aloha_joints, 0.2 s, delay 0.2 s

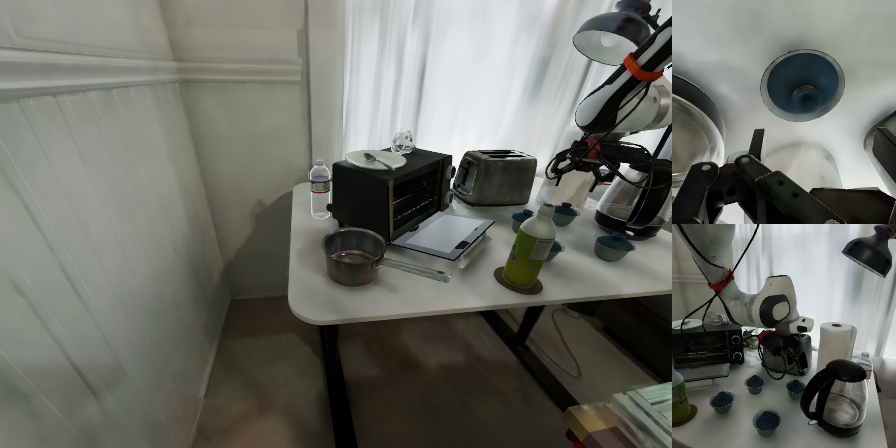R joints 11 21 -27 -126 6 158 27, 585 -178 128, 18 -16 -97, 70 72 1, 77. Camera -75 690 433, 86 -16 -48, -17 -98 1
[0.195, 0.359, -0.463, -2.200, 0.101, 2.757, 0.476, 0.92]

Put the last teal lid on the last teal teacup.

[0.258, 0.226, -0.538, -2.202, -0.022, 2.632, 0.559, 1.00]
